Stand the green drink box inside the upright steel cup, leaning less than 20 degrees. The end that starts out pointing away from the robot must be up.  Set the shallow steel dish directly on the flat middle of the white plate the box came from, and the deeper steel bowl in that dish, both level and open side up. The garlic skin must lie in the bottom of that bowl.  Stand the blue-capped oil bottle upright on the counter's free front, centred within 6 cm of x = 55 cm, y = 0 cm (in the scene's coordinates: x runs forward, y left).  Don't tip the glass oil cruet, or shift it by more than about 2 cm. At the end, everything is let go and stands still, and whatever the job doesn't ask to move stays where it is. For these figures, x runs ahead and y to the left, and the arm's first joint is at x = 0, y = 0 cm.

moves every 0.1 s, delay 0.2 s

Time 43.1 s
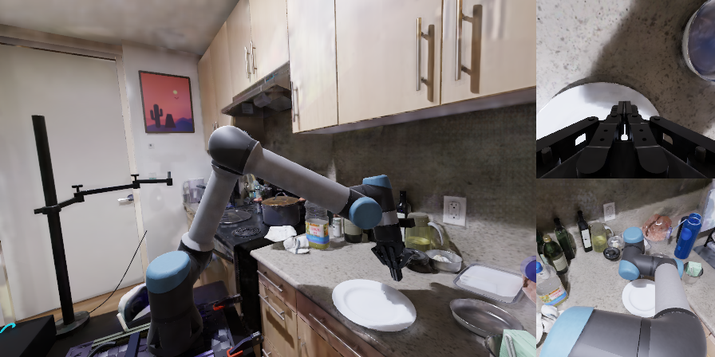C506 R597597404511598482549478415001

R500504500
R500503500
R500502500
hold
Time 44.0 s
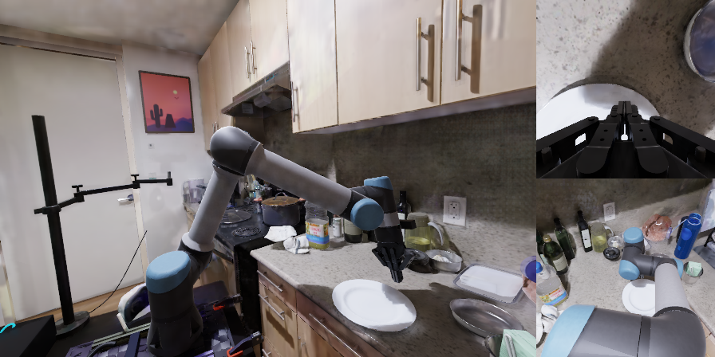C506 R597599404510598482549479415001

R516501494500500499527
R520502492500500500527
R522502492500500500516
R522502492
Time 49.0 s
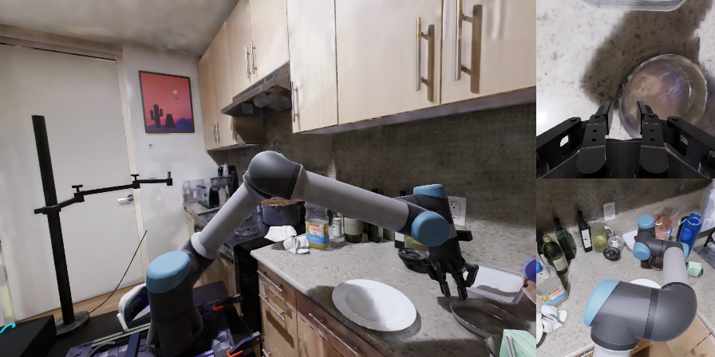C506 R629606391511597481549478416028

R498509500
R498506500
R498504500
R499502500
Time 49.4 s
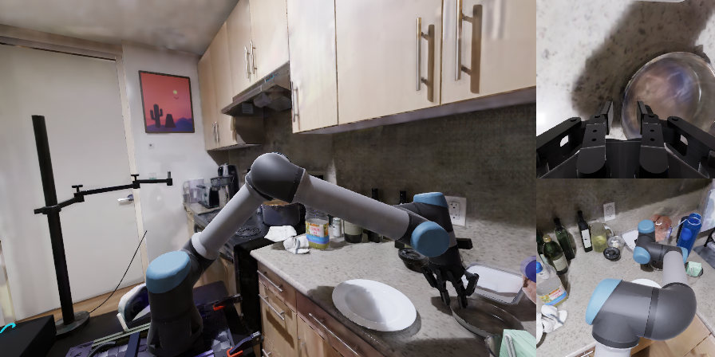C506 R629611390511597481549478416028

hold
hold
hold
hold
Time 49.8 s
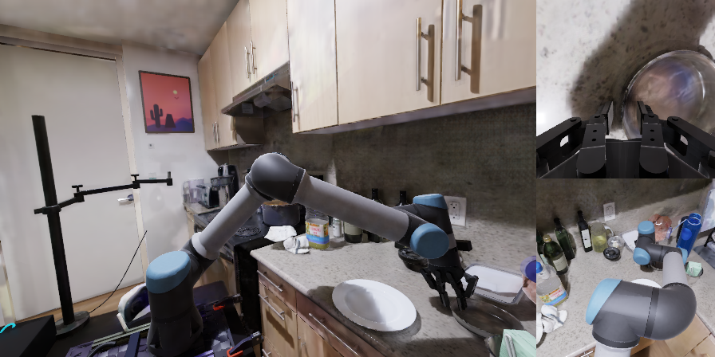C506 R628612390511598481549478416028

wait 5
R501498500500500499472
R500499500500500499472
R500499500500500499472
hold
R499499500500500500484
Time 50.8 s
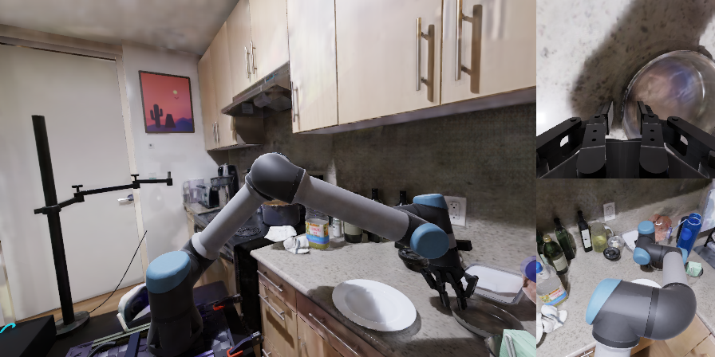C506 R629612390511597481549478416022

hold
hold
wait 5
R501497500
R501494500
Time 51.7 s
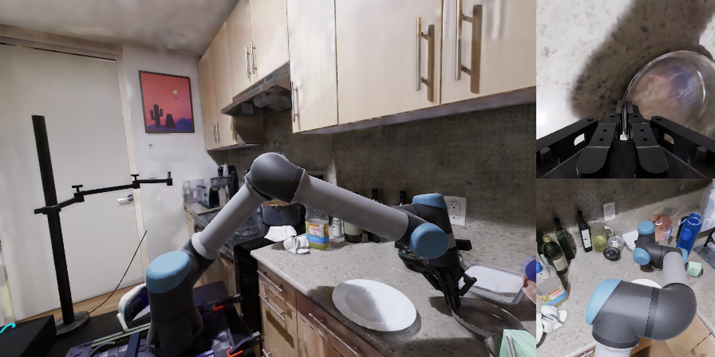C506 R628612390511598481549478416003

R501488500
R501482500
R502483500
R502480500
R502478500
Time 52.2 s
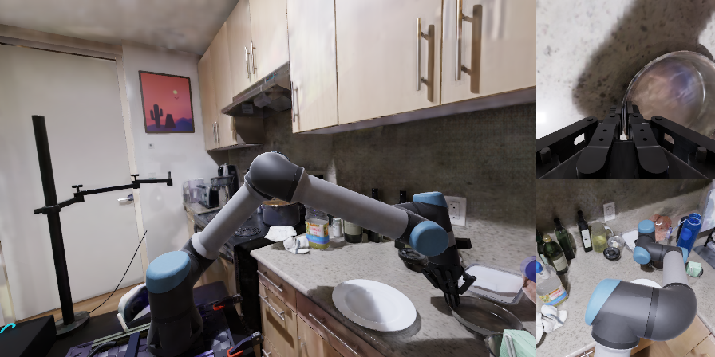C506 R628610390510598481549478416003

R502481500
R502485500
R502490500
R503493500
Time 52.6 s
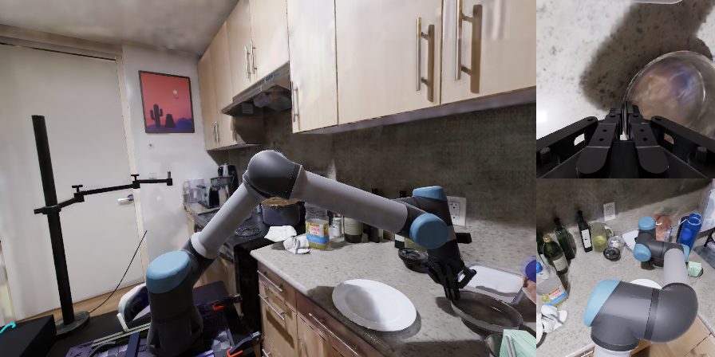C506 R628606390510598481549478416003

R503495500
R502496500
R502498500
hold
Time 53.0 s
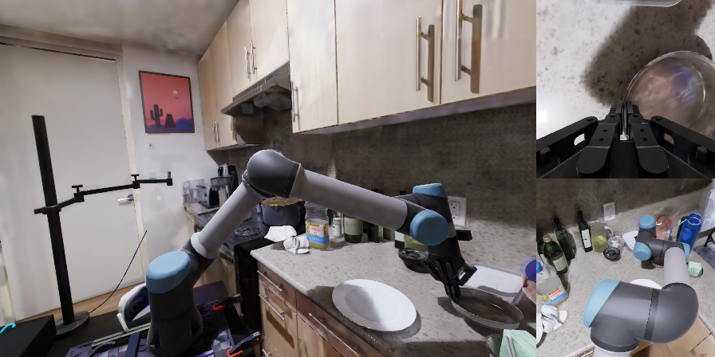C506 R628604390511598481549478416003

hold
hold
hold
hold
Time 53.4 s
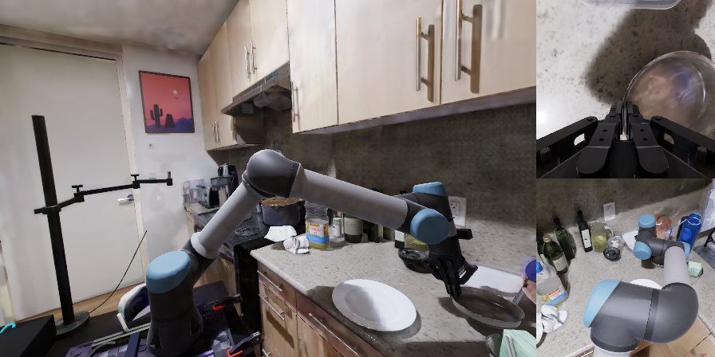C506 R629603390511597481549478416003

R496501502
R484498508
R467495516
R446492526
R424490535
R404491541501500501497
R388493545
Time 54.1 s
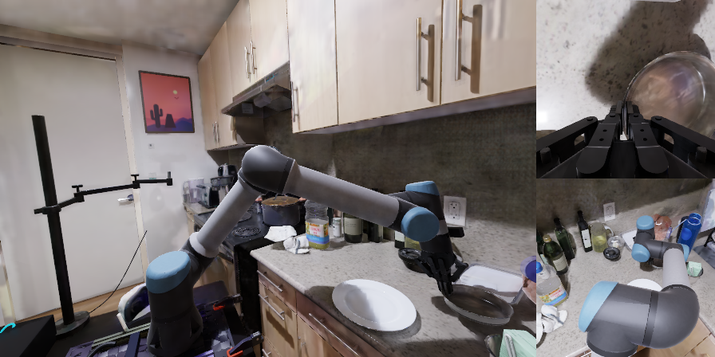C506 R622602393511597481548478415003

R378497545
R403500535
R403504532501500501497
R407506528
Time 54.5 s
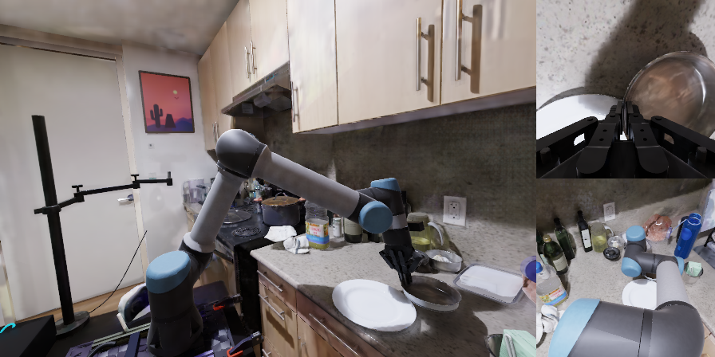C506 R598600403511598481548478415003

R413508525
R428508520
R449507514
R469505509
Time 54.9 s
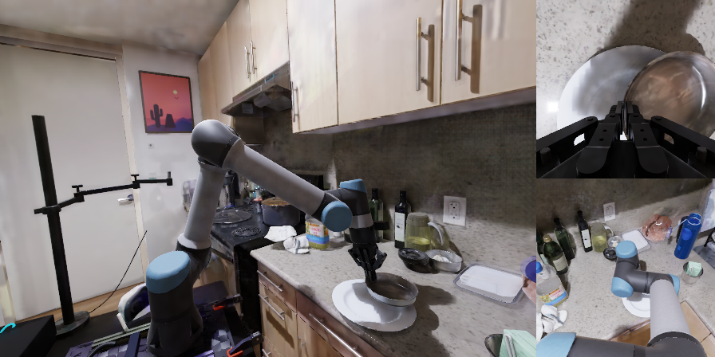C506 R577600410511598482548479415003

R482504505
R490503503
R494502502
R496502502
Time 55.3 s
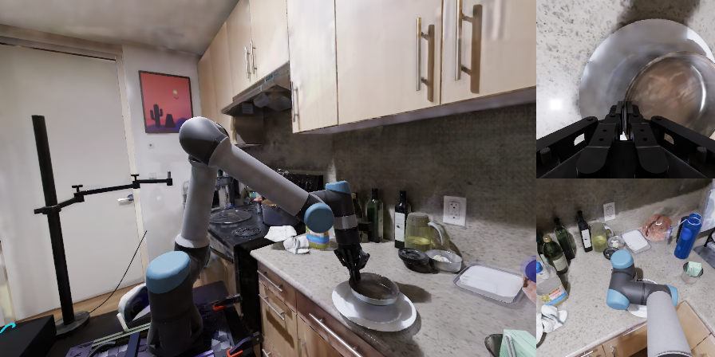C506 R568601412511598482548479415003

R497502502
R498501502
hold
hold
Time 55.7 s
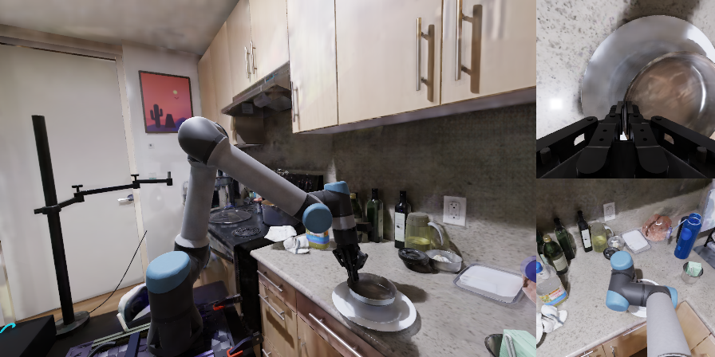C506 R567602412510598482549479415003

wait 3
R501508499
R501524500
R501532500
R500530500
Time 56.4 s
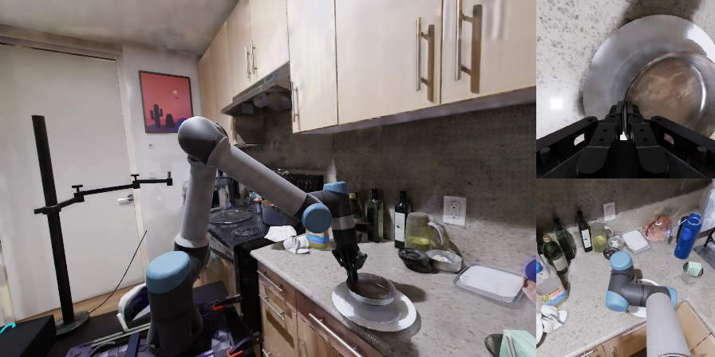C506 R566602413510598482549479415003

R500523500
R499514500
R499509500
R499506500
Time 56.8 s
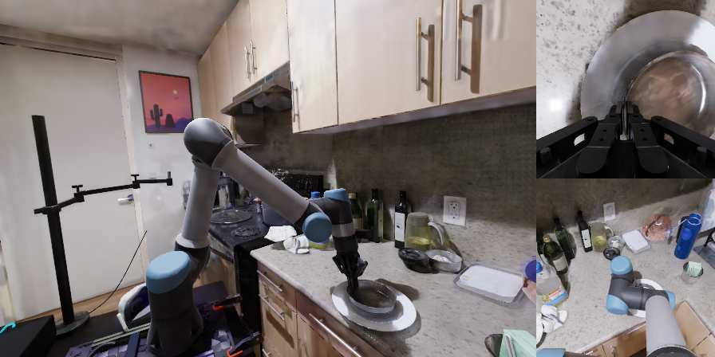C506 R567608413510598482549479415003

R500504500
R500503500
hold
hold
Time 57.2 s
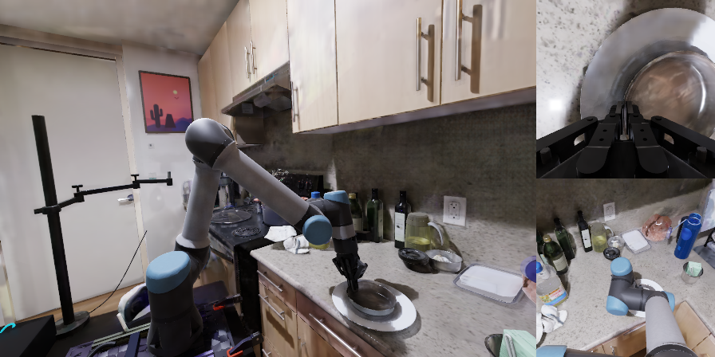C506 R567609413510598482549479415003

hold
hold
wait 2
R500499500500500500514
R500499500500500500510
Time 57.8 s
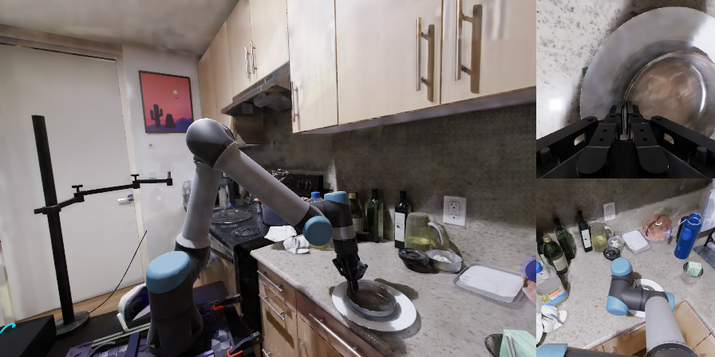C506 R567610413510598482549479415003

R500499500500500500510
R500499500500500500510
hold
hold
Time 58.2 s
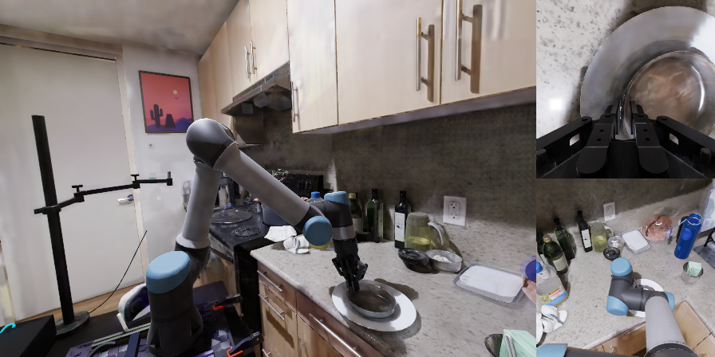C506 R566610413510598482549479415013

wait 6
R500494501
R499488502
R499483503
R499479503500500500508
R499477502500500500508
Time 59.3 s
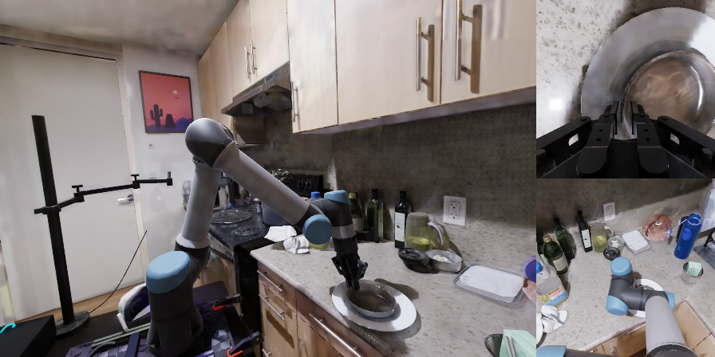C506 R566609413510598482549479415014

R499477501500500500508
R499483501500500500508
R499489500
R500494500
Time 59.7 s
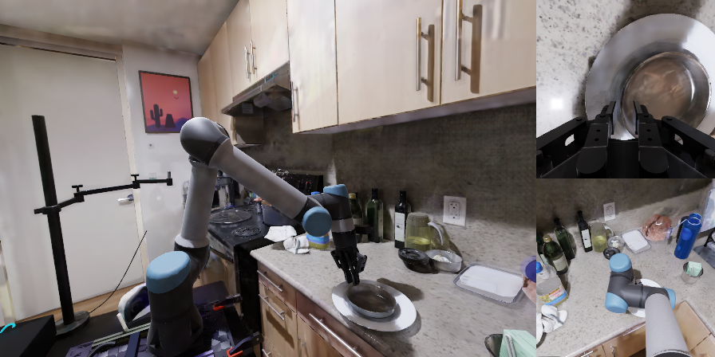C506 R566603414510598482549479415021

R500497500
hold
hold
hold
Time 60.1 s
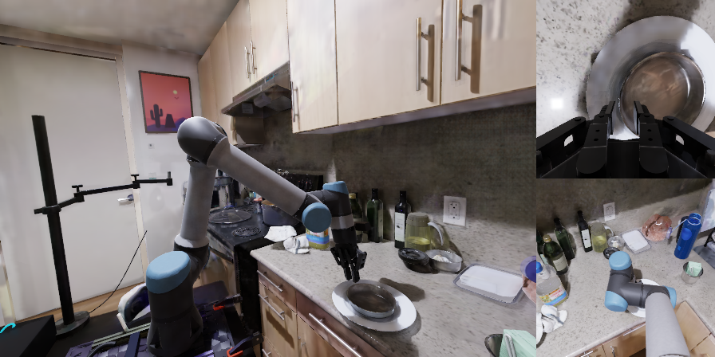C506 R566601414510598482549479415021

hold
R503500500
R512498501500502499500
R527495503501506498500
R545492505502510497500
R563489508503514496500
R579487511504518495500
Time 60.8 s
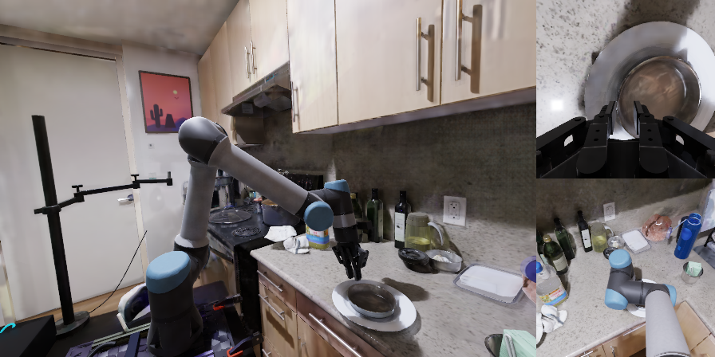C506 R569600414511598482547479414021

R593486514505521493500
R603486517506524492500
R610488519507526492500
R614490522508528491500
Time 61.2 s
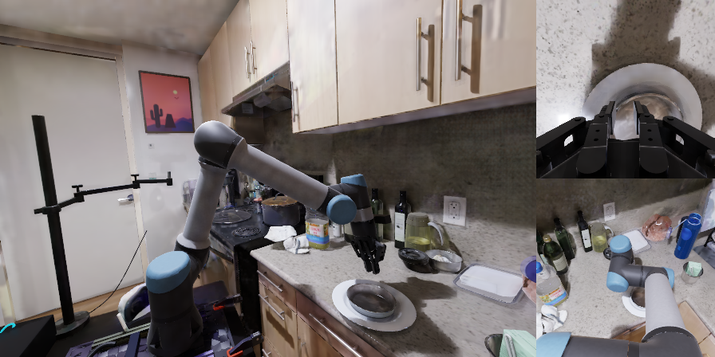C506 R586596416513598483534480408021

R614493524509530491500
R611496526510531491500
R606500528510531491500
R599503529510530492500
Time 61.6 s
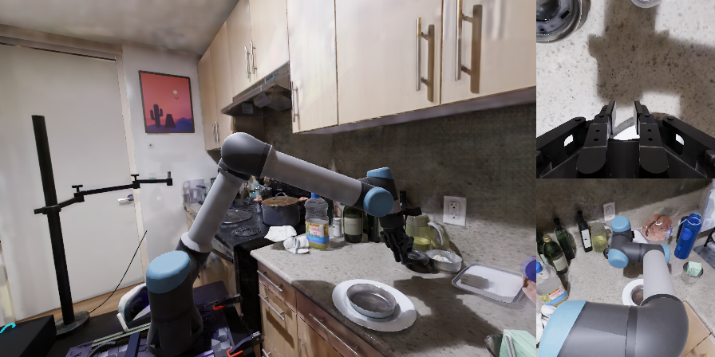C506 R613592421517598486510484402021

R590507529510529493500
R579509528510527493500
R568511526509525494500
R557512524509523495500
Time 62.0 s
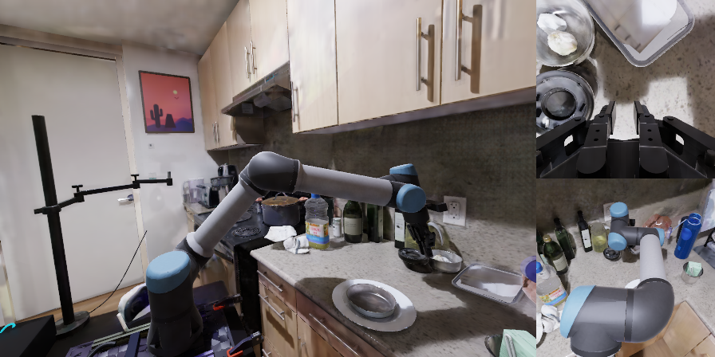C506 R638591427521597489484492402021

R546513521508520496500
R535513517506516497500
R524512513505512498500
R515510508503507499500
